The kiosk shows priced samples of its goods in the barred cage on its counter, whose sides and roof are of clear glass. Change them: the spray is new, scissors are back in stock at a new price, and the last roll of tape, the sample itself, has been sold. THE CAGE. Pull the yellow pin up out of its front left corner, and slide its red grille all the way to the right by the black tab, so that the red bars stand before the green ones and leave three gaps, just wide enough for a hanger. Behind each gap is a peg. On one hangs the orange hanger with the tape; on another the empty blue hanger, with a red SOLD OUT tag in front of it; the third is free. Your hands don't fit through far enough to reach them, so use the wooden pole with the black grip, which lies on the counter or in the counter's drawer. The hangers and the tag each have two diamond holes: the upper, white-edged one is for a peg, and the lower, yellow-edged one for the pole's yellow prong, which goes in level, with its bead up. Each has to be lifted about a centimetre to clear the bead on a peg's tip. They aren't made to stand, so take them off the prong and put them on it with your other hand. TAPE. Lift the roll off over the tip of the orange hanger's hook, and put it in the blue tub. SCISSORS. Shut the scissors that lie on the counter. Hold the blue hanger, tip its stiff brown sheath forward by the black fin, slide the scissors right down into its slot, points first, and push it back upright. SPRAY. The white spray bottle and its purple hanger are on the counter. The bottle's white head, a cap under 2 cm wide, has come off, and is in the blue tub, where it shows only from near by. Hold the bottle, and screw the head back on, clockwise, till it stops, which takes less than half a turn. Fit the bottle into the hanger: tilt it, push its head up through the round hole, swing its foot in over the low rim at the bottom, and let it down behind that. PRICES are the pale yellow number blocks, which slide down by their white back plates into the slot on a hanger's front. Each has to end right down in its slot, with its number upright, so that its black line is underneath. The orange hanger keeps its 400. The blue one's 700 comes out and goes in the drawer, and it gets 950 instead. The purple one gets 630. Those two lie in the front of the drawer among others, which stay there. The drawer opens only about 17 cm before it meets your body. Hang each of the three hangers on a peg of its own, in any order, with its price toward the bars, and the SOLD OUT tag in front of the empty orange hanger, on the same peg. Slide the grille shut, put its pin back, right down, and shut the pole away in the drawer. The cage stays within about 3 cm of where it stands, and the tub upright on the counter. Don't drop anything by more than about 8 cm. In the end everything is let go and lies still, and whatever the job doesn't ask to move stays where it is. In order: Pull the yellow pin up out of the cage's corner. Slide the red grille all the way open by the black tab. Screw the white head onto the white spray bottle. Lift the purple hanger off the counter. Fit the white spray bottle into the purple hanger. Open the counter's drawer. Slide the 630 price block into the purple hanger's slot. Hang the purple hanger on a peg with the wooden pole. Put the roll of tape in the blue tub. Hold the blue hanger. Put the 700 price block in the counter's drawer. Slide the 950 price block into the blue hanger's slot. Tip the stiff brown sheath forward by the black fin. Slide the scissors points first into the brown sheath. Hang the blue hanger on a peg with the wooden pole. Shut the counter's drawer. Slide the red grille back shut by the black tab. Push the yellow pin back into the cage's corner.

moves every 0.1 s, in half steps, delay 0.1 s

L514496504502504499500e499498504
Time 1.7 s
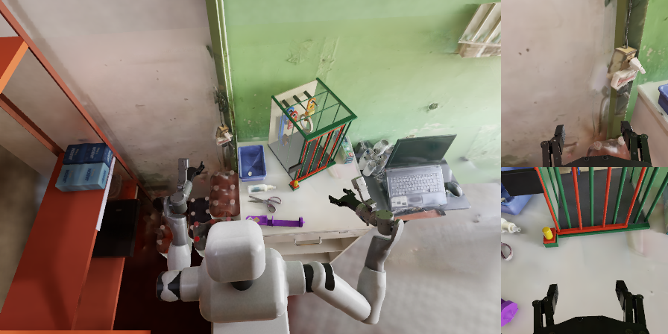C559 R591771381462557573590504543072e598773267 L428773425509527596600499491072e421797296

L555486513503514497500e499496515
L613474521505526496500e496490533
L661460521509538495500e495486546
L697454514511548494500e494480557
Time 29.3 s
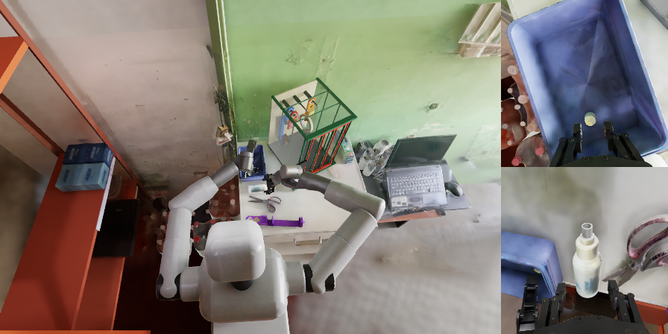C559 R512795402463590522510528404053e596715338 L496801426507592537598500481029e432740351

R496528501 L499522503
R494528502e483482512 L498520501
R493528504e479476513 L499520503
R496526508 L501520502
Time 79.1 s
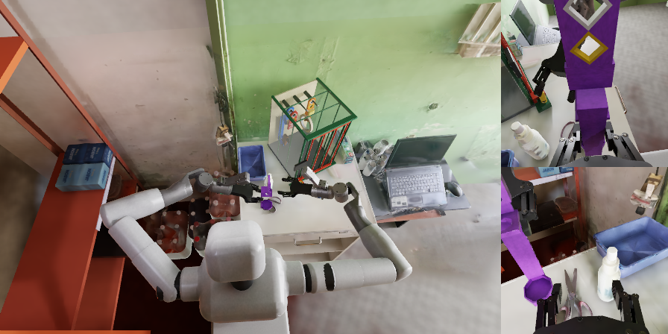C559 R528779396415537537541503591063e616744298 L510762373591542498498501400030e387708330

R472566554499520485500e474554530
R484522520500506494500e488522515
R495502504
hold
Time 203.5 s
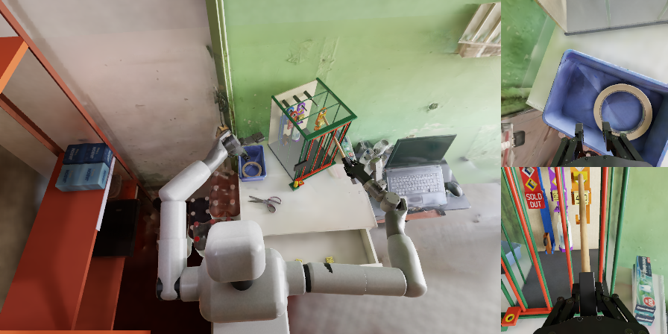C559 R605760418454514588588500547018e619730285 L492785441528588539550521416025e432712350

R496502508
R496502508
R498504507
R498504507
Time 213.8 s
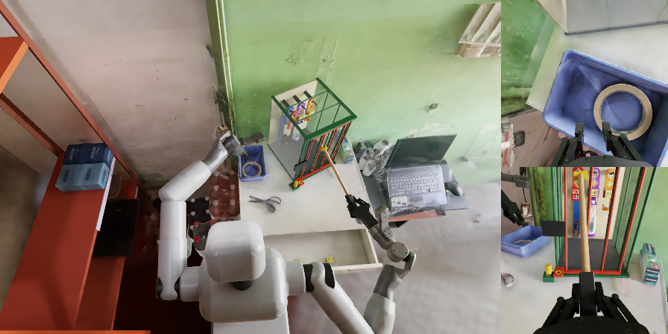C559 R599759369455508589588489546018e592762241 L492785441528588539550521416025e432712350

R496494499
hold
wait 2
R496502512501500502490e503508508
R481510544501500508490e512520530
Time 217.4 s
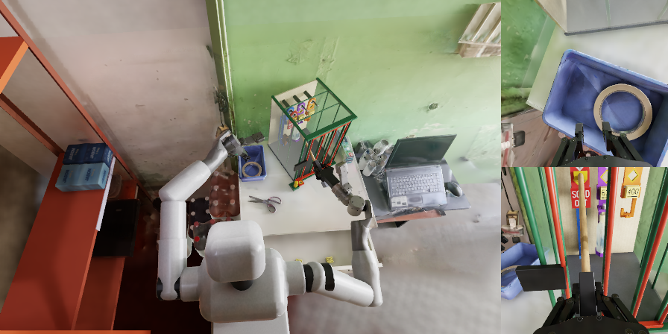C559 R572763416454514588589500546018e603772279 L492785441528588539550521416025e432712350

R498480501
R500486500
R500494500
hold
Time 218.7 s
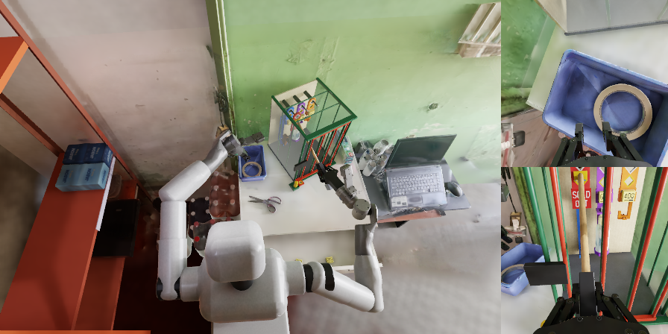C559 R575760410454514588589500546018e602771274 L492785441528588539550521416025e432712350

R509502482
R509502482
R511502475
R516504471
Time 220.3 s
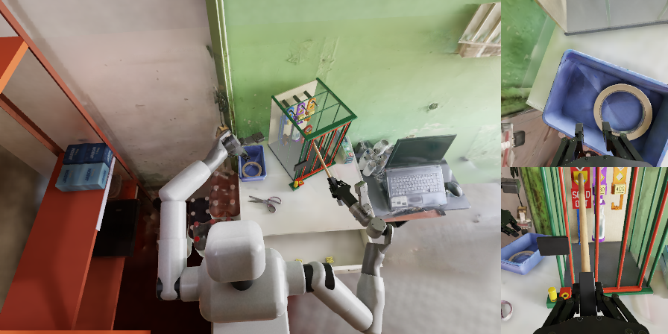C559 R585760391454514588589500546018e596771257 L492785441528588539550521416025e432712350

R514504472
R514502472
R516502473
R516502473
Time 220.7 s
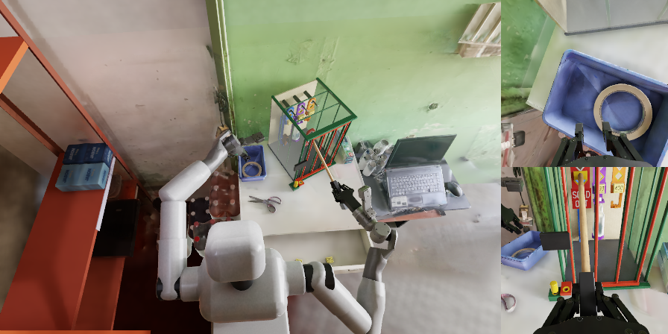C559 R588760385454514588588499547018e594770253 L492785441528588539550521416025e432712350

R516502471
R516502471
R511502482
R509502484
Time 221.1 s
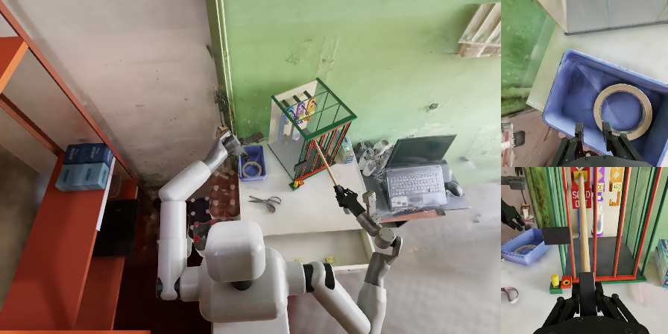C559 R590760381454514588589499546018e593770250 L492785441528588539550521416025e432712350

R511502477
R516502473
R516502473
R516502473
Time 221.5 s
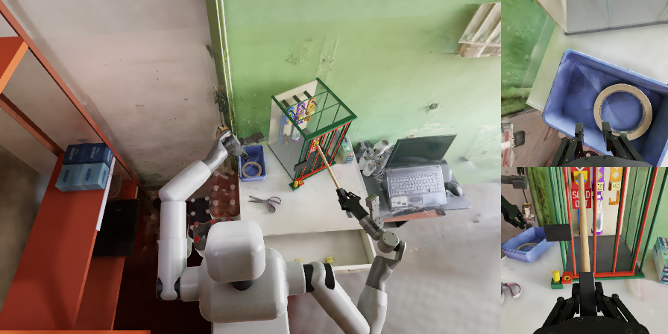C559 R593760376454514588588499547018e591769247 L492785441528588539550521416025e432712350

R516504471
R518504471
R518502473
R511502483
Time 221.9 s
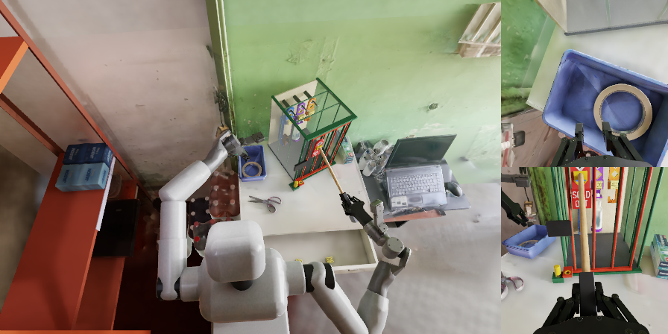C559 R595760371454514588588499547018e589769245 L492785441528588539550521416025e432712350

R515502489
R523502488
R530502488
R530500488e515480495
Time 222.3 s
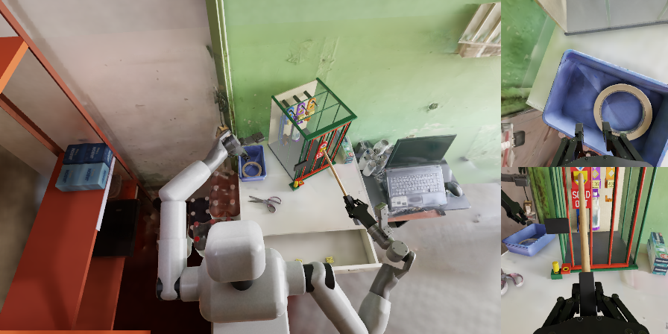C559 R600760369454514588589500546018e589767244 L492785441528588539550521416025e432712350

R530500488e516476492
R529504486
R522504490
R522502501
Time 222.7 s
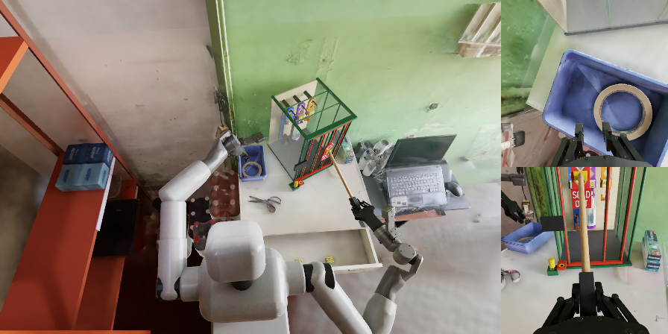C559 R604760367454514588589500546018e592765243 L492785441528588539550521416025e432712350

R522500509
R525500513e529476511
R526500514e529472511
R527506512
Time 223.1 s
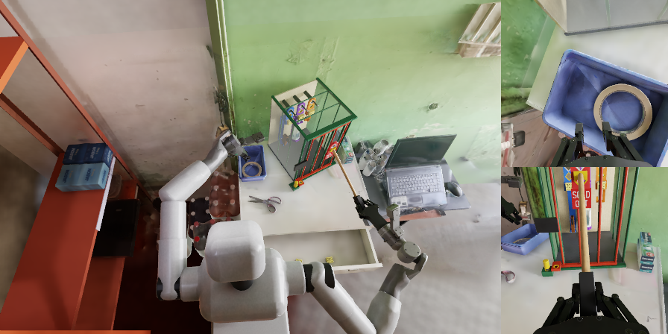C559 R609760369454513588589499546018e595762245 L492785441528588539550521416025e432712350

R525504513
R525502513
R526500514
R516500509e520480508
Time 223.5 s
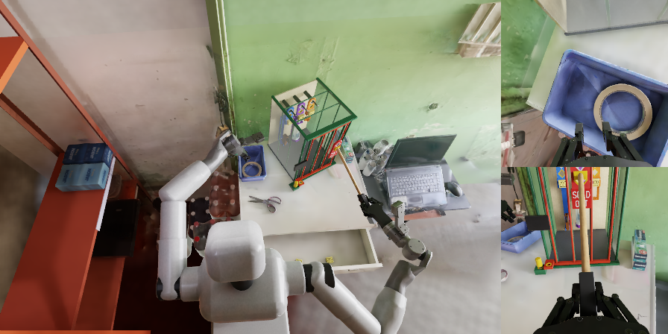C559 R615761372454514588589500546018e600759248 L492785441528588539550521416025e432712350

R516498509e520476508
R522506509
R525504513
R526502514
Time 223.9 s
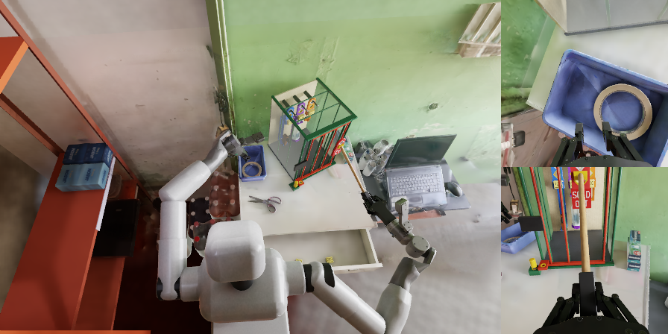C559 R619761374454514588589500546018e603756251 L492785441528588539550521416025e432712350

R526500514
R526500514e522478520
R523498513e520474516
R515504518
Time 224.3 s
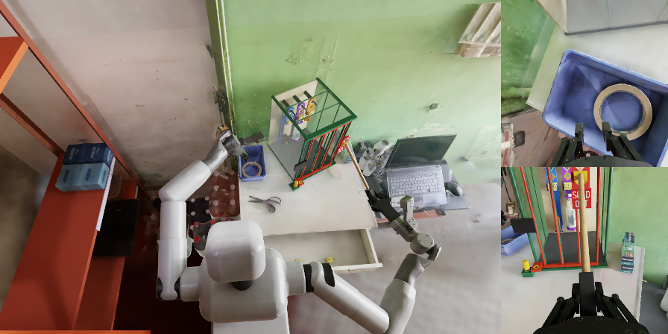C559 R624760377454513588589499546018e607754255 L492785441528588539550521416025e432712350

R506504523
R501502529
R501500521
R496500518
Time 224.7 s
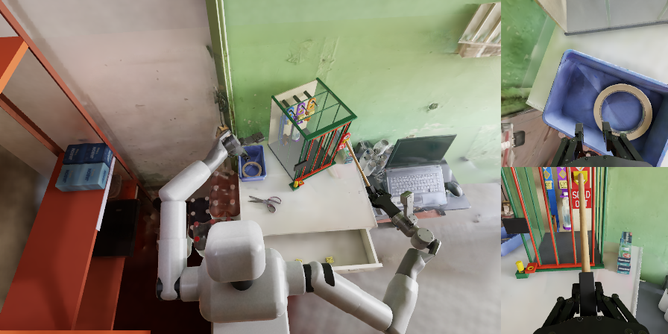C559 R625760382454514588589500546018e609752259 L492785441528588539550521416025e432712350

R491500522
R486498526e510486511
R486498520e510484509
R485504518
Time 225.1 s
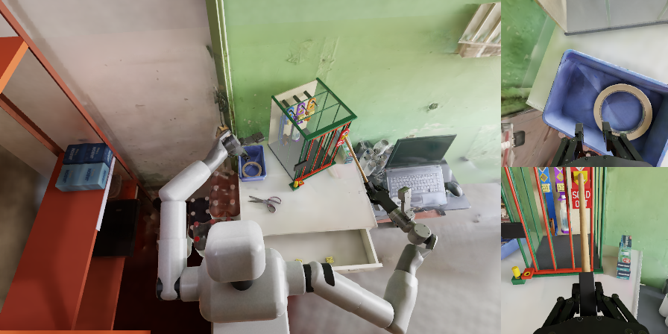C559 R623760386454513588589499546018e610751261 L492785441528588539550521416025e432712350

R486504522
R485500524
R484498527
R485500524
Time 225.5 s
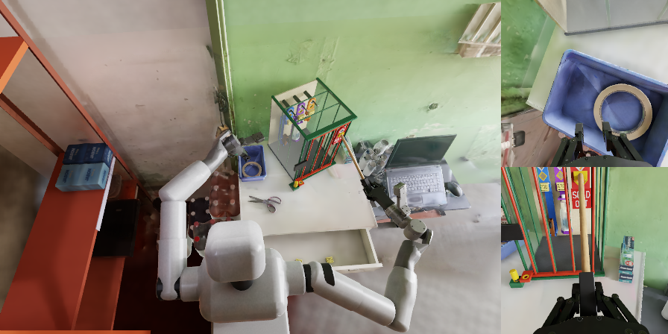C559 R620760391455514588589500546018e612749263 L492785441528588539550521416025e432712350

R485500524
R485500524
R483498525
R483498525
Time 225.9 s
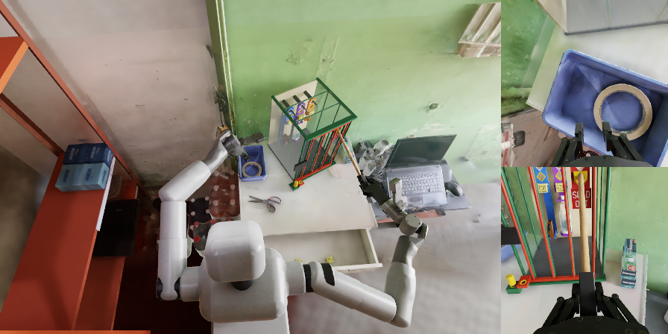C559 R618761396454514588589500546018e613748266 L492785441528588539550521416025e432712350

R484498527
R484498527
R486498526
R486500526
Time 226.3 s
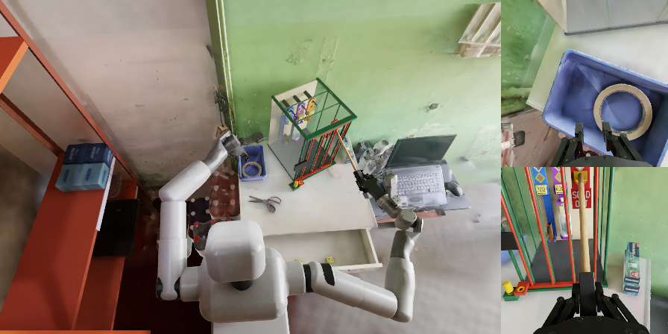C559 R615760401454514588589500546018e614747269 L492785441528588539550521416025e432712350

R486500526
R485500524
R486498526
R491498516
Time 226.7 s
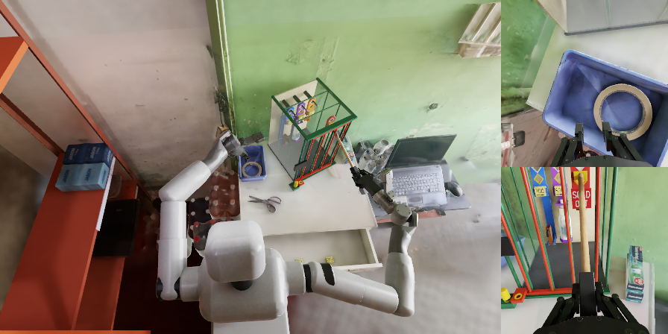C559 R612761406454514588589500546018e615746272 L492785441528588539550521416025e432712350

R491500516
R491500522
R487498525
R487498523
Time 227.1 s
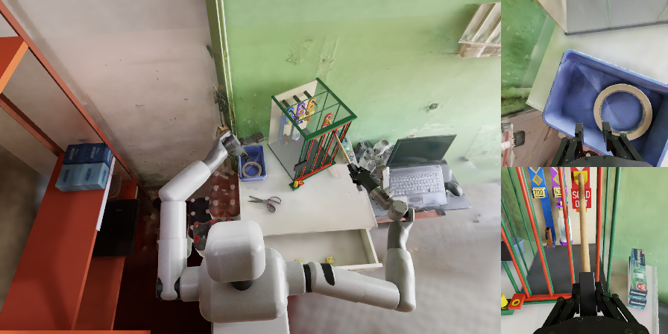C559 R610760410454514588589500546018e617744276 L492785441528588539550521416025e432712350

R488500521
R489500518
R493500517
R492500515
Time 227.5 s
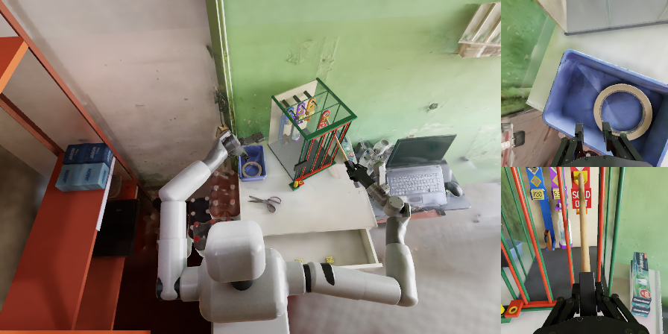C559 R607761414454514588589500546018e618741279 L492785441528588539550521416025e432712350

R494500515
R494500513
R496498508
R496498508
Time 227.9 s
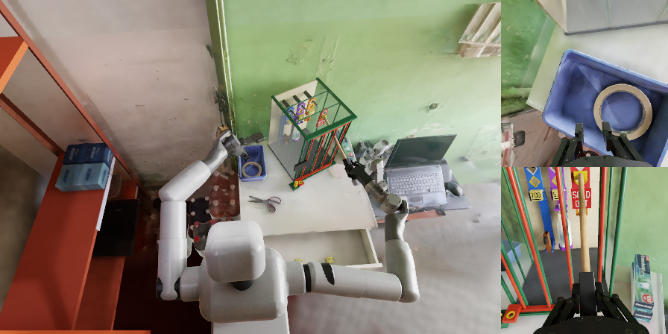C559 R606761417454514588589500546018e618739282 L492785441528588539550521416025e432712350

R497500510
R497500510
R496500508
R496498508
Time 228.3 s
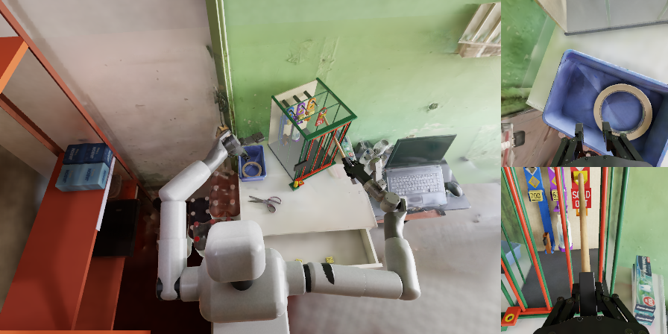C559 R605761418454514588589500546018e619738283 L492785441528588539550521416025e432712350

R496498508
R496498508
R498500507
R499500509
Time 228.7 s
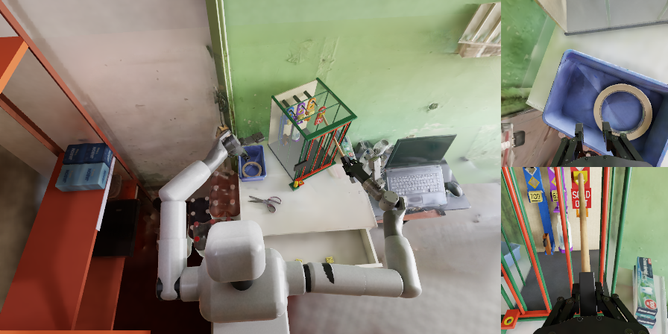C559 R604761420454514588589500547018e619736285 L492785441528588539550521416025e432712350

R497500510
R496498508
R496500508
R498500507
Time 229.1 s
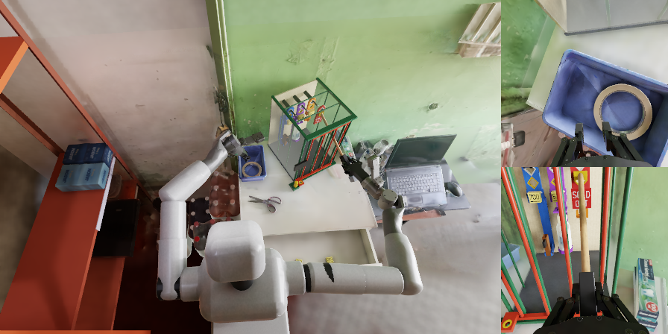C559 R603761421454514588589500546018e619734286 L492785441528588539550521416025e432712350

hold
hold
hold
hold
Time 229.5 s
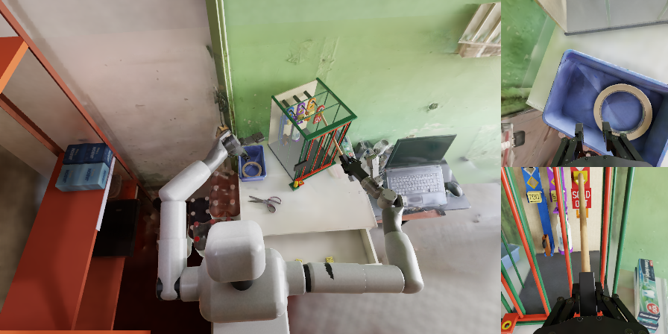C559 R603761422454514588589500546018e619732288 L492785441528588539550521416025e432712350

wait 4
R497500505499498498490
R493500511
R492500513
R492504513
R494504513
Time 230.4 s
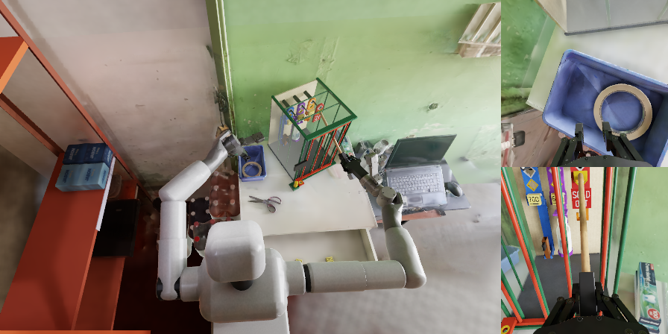C559 R602759425454513588588499547018e619726292 L492785441528588539550521416025e432712350

R491510511
R493512511
R493512511
R491508511
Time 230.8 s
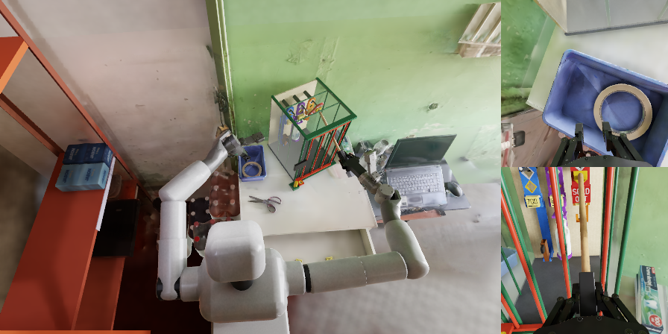C559 R601760427454514588588499547018e618719297 L492785441528588539550521416025e432712350

R489504512
R490498514
R488496515
R487496511
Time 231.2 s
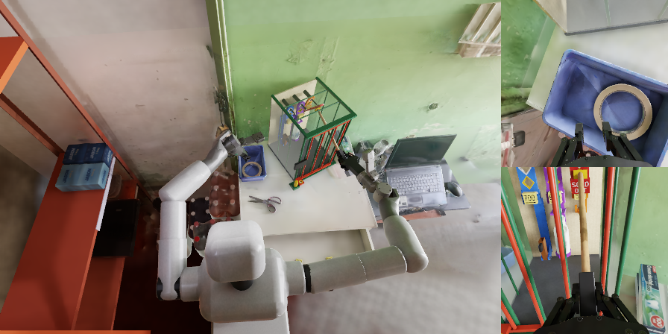C559 R601761429454515588589500546018e617717301 L492785441528588539550521416025e432712350

R489498506
R491500503
R492502501
R492502501
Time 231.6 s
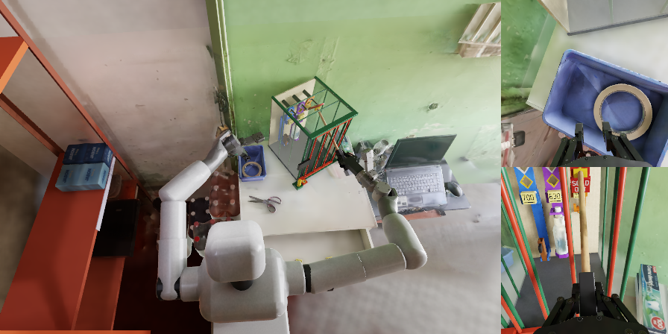C559 R600762430455515588589499546018e617716303 L492785441528588539550521416025e432712350

R492504501
R492508501
R494508500
R496510499
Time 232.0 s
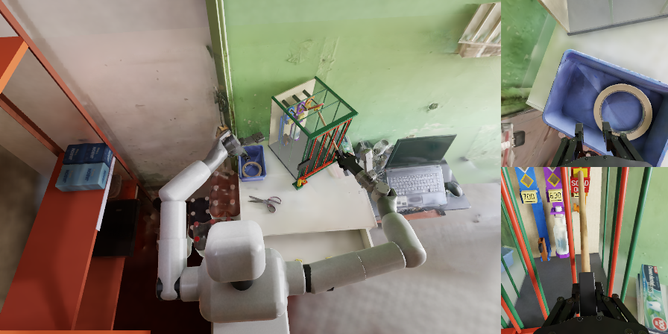C559 R600763430454514588588499547018e616715304 L492785441528588539550521416025e432712350

R496506499
R497508499
R499512498
R499514498
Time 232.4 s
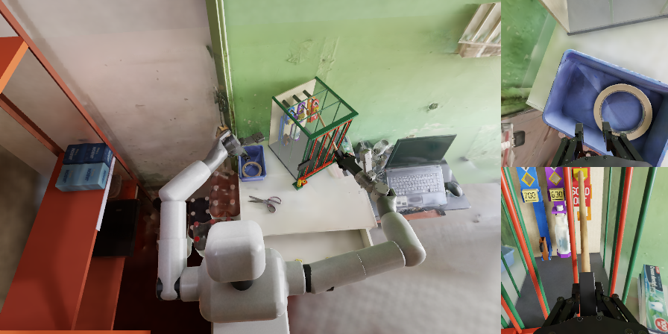C559 R599764430454514588588499547018e616715305 L492785441528588539550521416025e432712350

R499514498
R499508498
R499506498
hold
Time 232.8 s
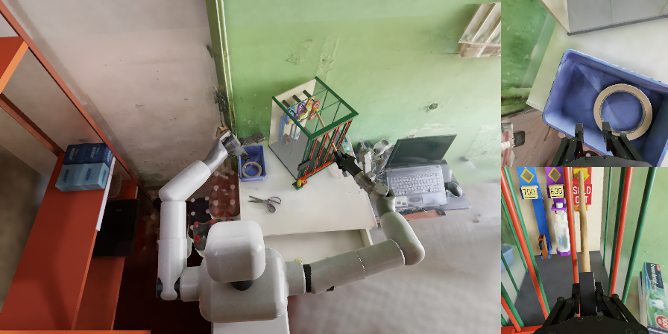C559 R599766430454514587588499547018e616715305 L492785441528588539550521416025e432712350

hold
hold
hold
hold
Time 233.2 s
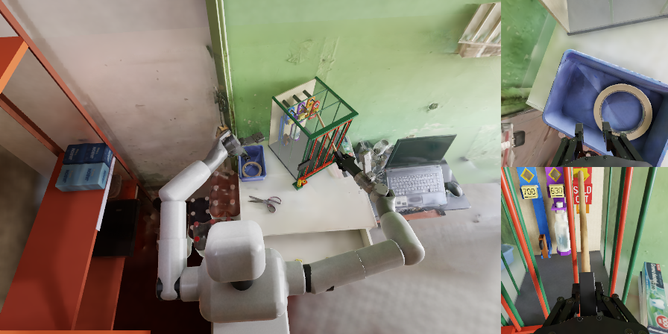C559 R599766430454514587588499547018e616715305 L492785441528588539550521416025e432712350

hold
hold
hold
hold
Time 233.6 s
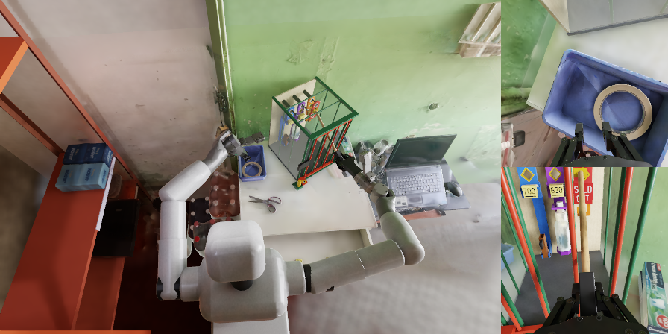C559 R599766430454514587588499547018e616715305 L492785441528588539550521416025e432712350

hold
hold
hold
hold
